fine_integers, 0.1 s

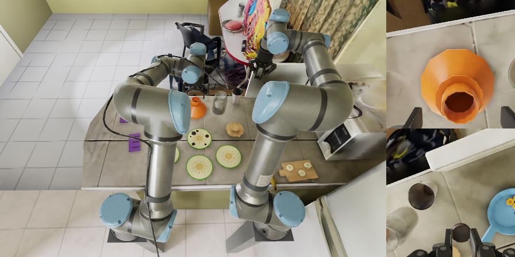R 649 -306 262, 0 0 -100, -33 -94 0, 23. L 640 13 114, 0 0 -100, -16 -99 0, 87. Camera -191 47 997, 57 -2 -82, -1 -100 1
64893,-30587,26164,-30946,5300,34,2345,64035,1309,11402,31297,-2547,-50,8741

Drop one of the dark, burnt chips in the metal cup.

65046,-30446,25770,-30966,5161,47,2317,64027,1314,11402,31295,-2556,-36,8747
